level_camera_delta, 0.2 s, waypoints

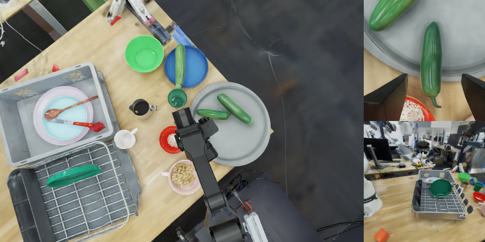R 60 957 57, 20 97 14, 57 0 -82, 50. Camera 1054, 0 99 12, 100 0 0

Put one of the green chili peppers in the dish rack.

R504524499500502500501
